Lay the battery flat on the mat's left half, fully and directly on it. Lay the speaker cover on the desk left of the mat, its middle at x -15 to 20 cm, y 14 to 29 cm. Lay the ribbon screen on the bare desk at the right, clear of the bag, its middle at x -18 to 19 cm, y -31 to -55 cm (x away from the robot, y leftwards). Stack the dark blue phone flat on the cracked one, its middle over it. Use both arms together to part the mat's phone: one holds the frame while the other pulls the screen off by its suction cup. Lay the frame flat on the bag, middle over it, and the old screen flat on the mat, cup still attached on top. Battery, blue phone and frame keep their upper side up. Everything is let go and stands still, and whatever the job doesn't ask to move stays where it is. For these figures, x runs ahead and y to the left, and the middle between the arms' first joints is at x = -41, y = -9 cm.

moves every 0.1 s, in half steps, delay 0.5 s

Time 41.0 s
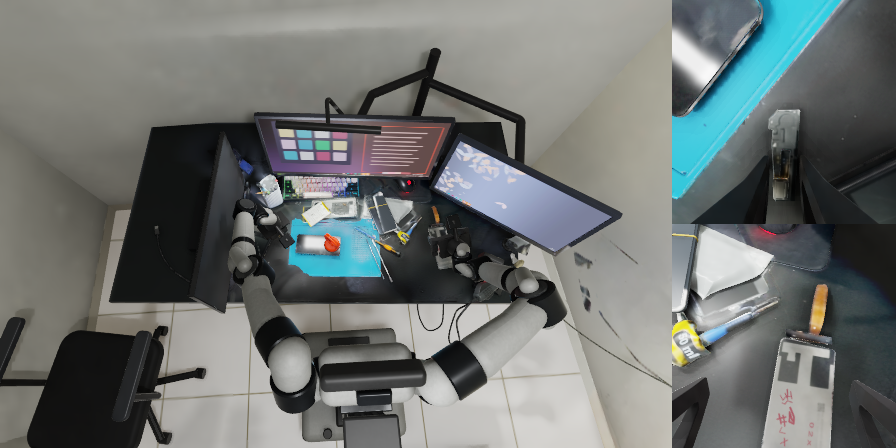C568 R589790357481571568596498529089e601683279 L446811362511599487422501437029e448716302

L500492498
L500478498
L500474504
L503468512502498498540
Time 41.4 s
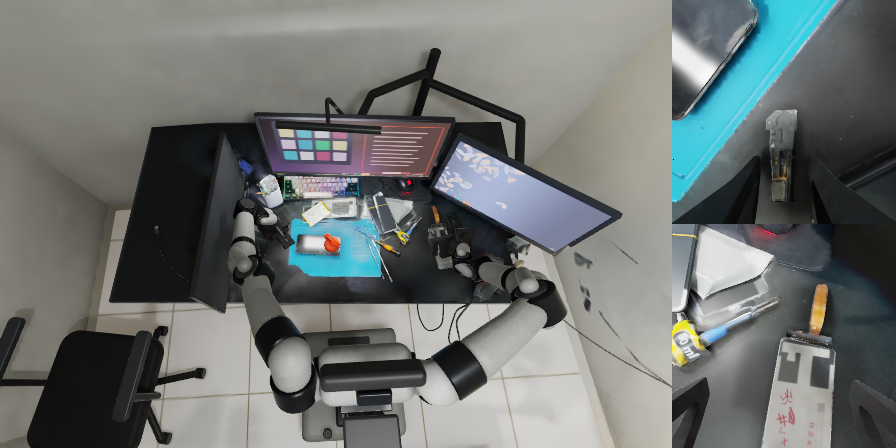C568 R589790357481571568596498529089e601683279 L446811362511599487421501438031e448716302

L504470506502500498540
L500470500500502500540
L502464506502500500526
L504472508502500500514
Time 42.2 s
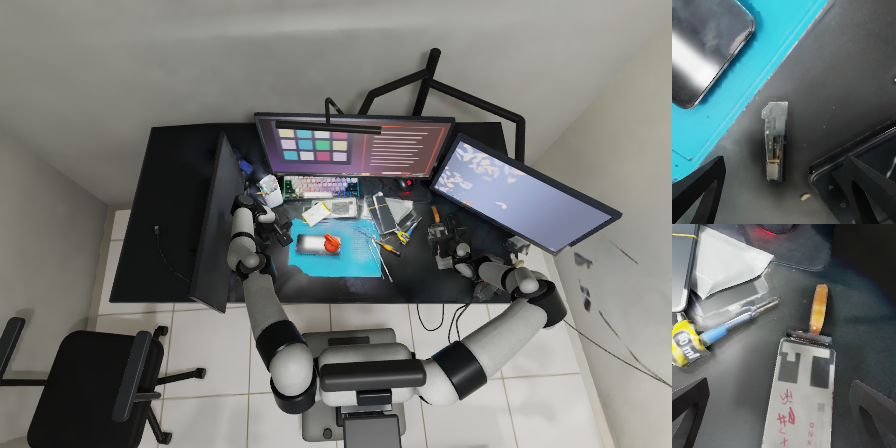C568 R589790357481571568596498529089e601683279 L445804361510598485422498438085e451710302

L500464504
L498466502
L496470502
L496470502
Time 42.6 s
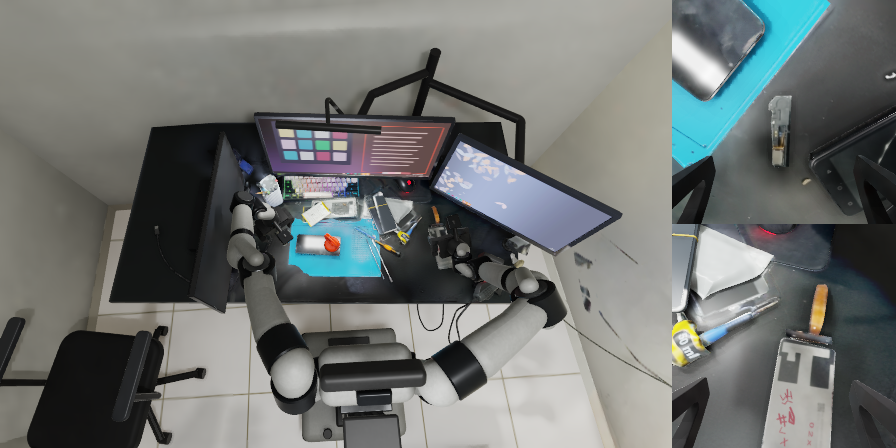C568 R589790357481571568596498529089e601683279 L446800361510598486422499438089e451707301

L496470502
L498468502
L498468500
L498468500
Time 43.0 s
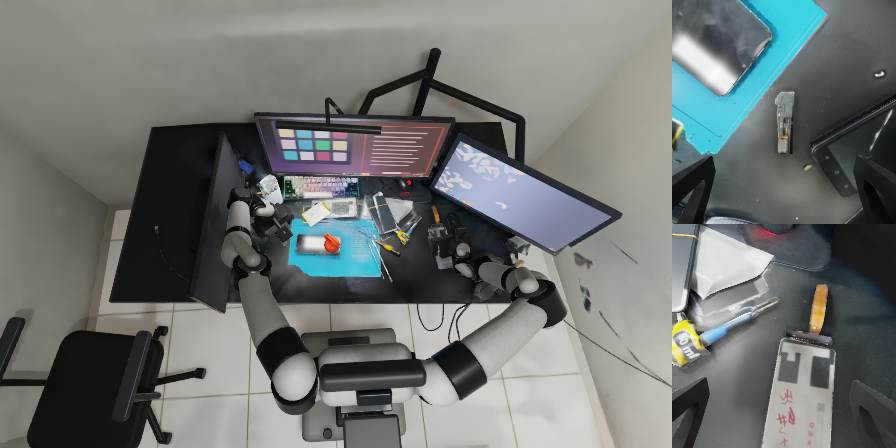C568 R589790357481571568596498529089e601683279 L446793362511598486421500438089e449702300

L498468502
L498468502
L498480500
L498492500
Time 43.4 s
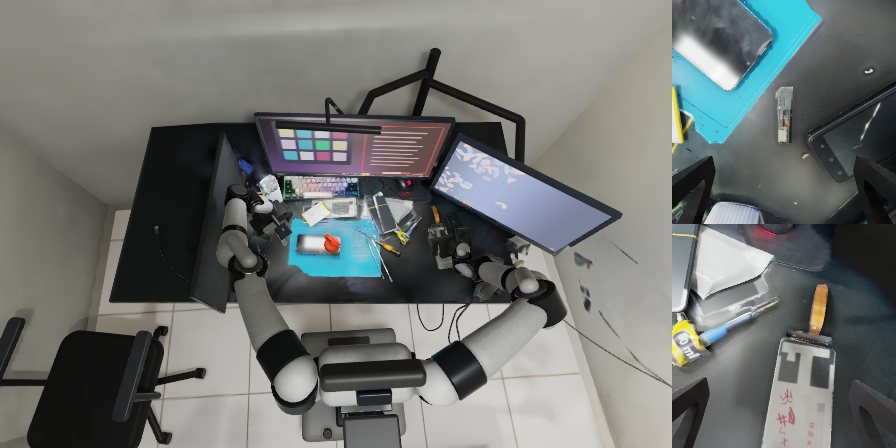C568 R589790357481571568596498529089e601683279 L446788362511598486421500438089e447699298

hold
hold
hold
L508506500e502502500
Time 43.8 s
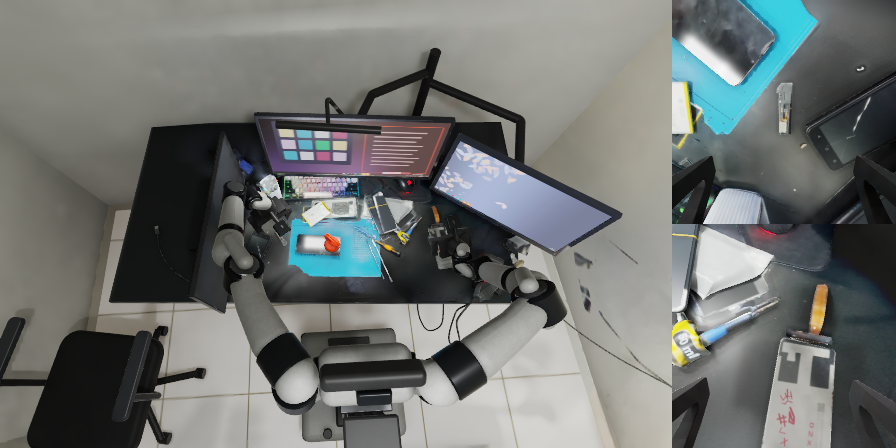C568 R589790357481571568596498529089e601683279 L446782362511599486421500438089e446696297

L533522510502504506500e508506506
L569542524503508510500e517512513
L612556535507514512500e531522520
L644560542513516511500e537526522
L656552543519518511500e539526522
L660534545526518506500e539524518
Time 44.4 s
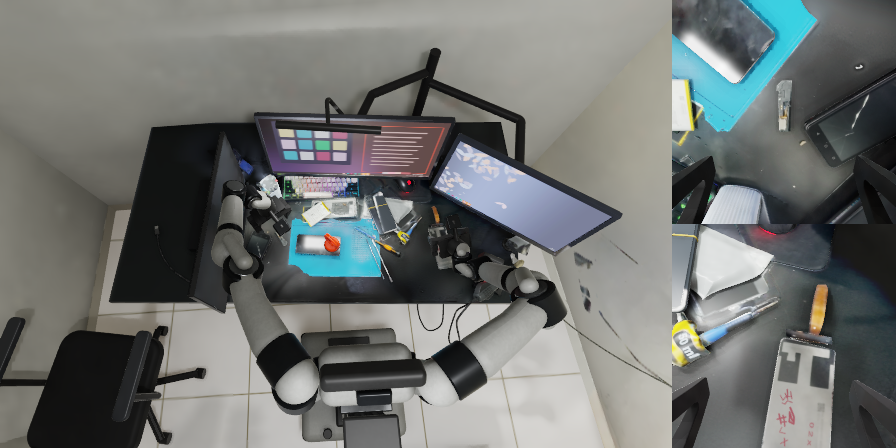C568 R589790357481571568596498529089e601683279 L446783363508599487422498437089e447696298

L648518539526516502500e535520516
L625506529524512499500e527516512
L581502517516508499500e518510507
L536502506506504498500e508506502
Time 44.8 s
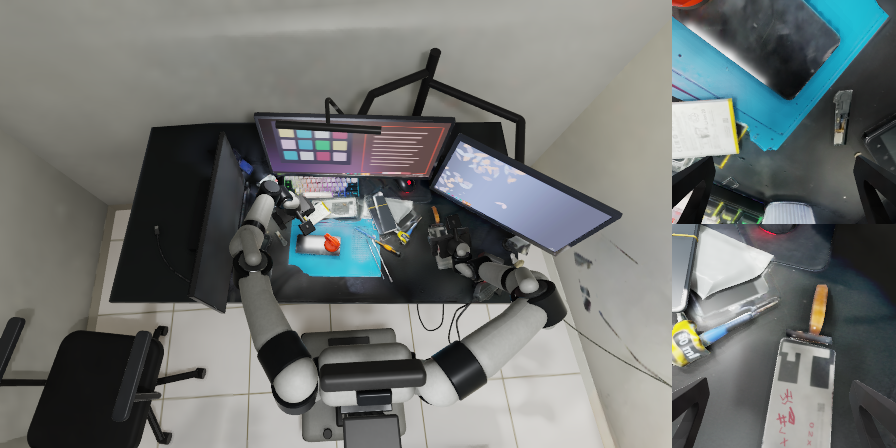C568 R589790357481571568596498529089e601683279 L469794371496600496417495445089e452700301

L506502504
hold
hold
hold
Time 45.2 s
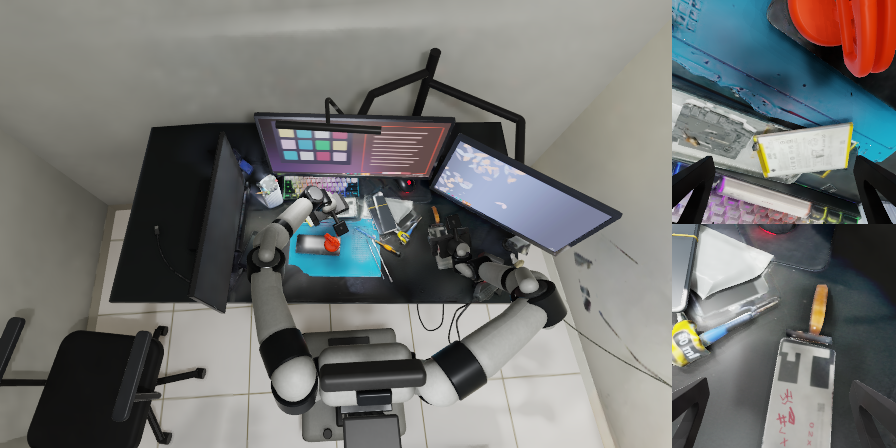C568 R589790357481571568596498529089e601683279 L494796377495599512412501452089e458702303

L510508503502500502500e506508502
L542522500506506508500e522522507
L588536497509514515500e545540513
L643540490513522517500e567554516
L681530485519522513500e579560513
L691510481524520507500e582556507
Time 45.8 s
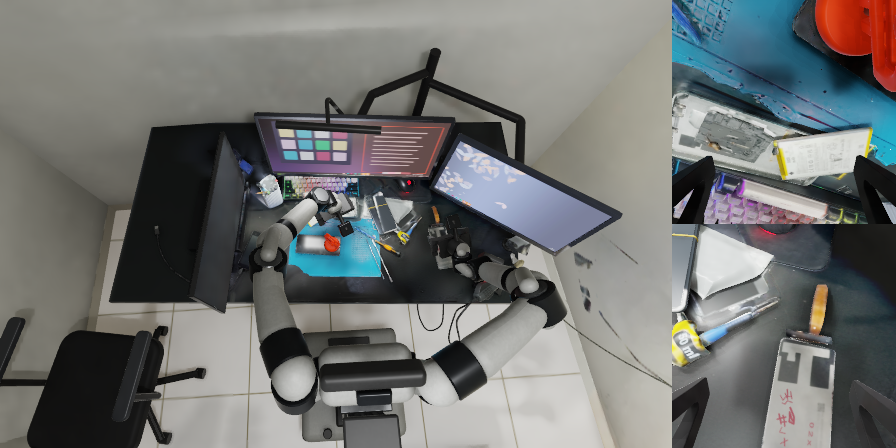C568 R589790357481571568596498529089e601683279 L494796378495599513412502452089e460705304

L679490480524514501500e576546500
L645476484520508497500e562534498
L597480486512506497500e540522496
L543490490e516510499
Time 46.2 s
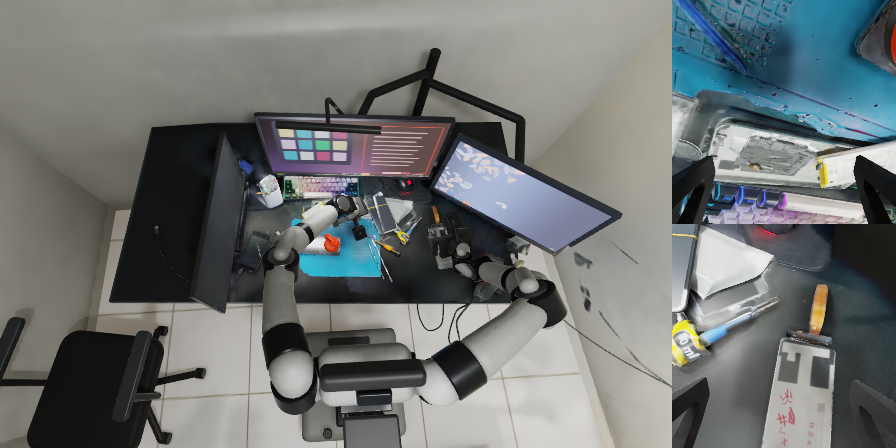C568 R589790357481571568596498529089e601683279 L514802379484595525408495461089e469712306

L506500496
hold
hold
hold
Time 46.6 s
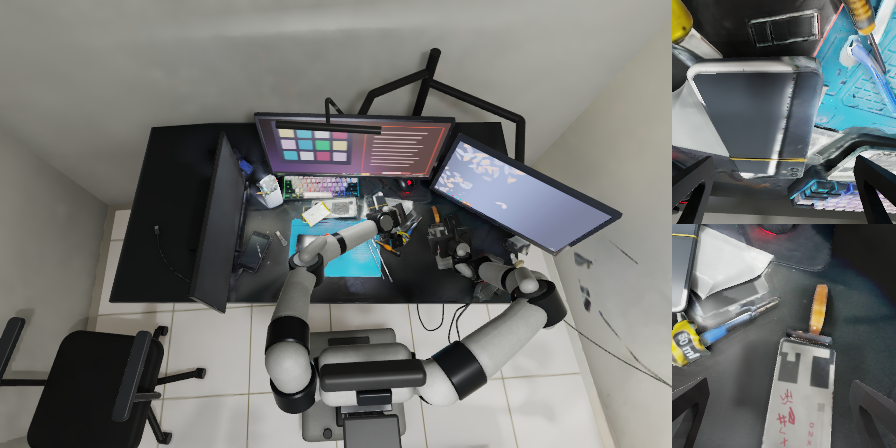C568 R589790357481571568596498529089e601683279 L543799377486591540405500468089e481719306

hold
L500510500
L498522498500498498500
L496532498
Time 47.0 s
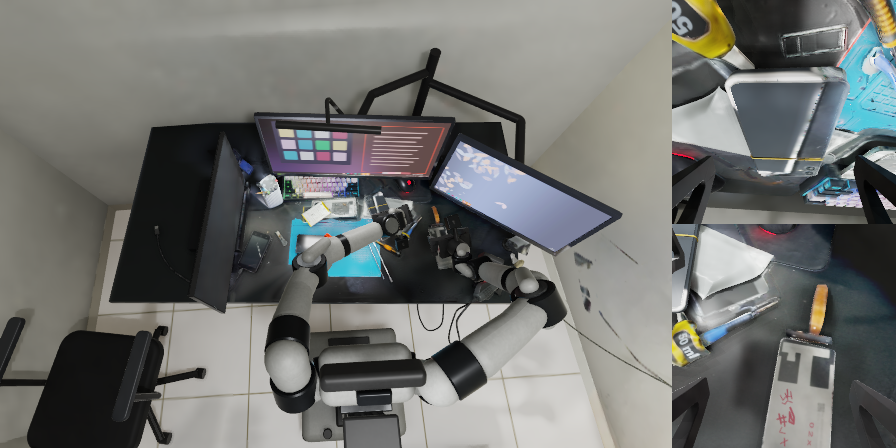C568 R589790357481571568596498529089e601683279 L544799377486591540405500468089e482720306

L498524500
L500522500
L504522500
L504522498
L504520496
L504516498
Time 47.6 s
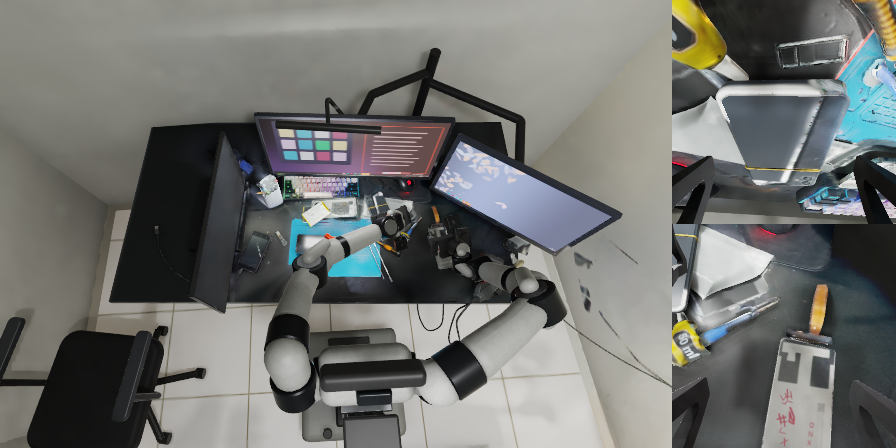C568 R589790357481571568596498529089e601683279 L543803377486591540406500466089e482722306

L504516498
L502512498
L502506498
L504502500500502500466
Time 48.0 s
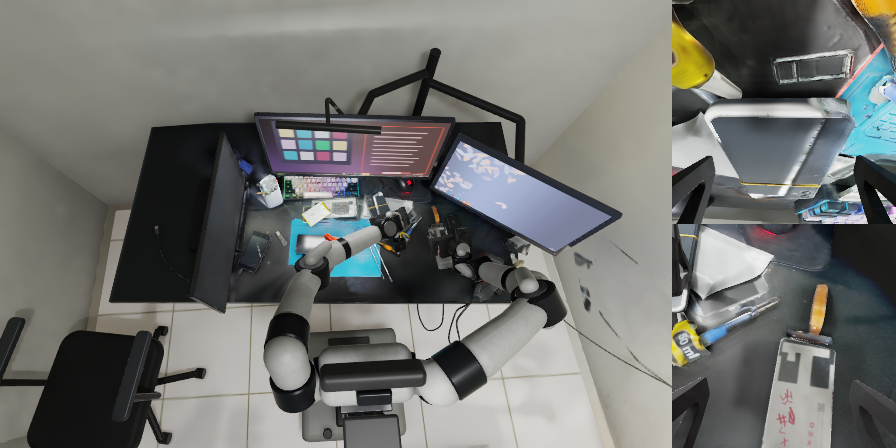C568 R589790357481571568596498529089e601683279 L543807377486591540406500465089e484724305

L504502500500502500466
L502502500500502500479
L502502498500502500481
L502500498500502500481
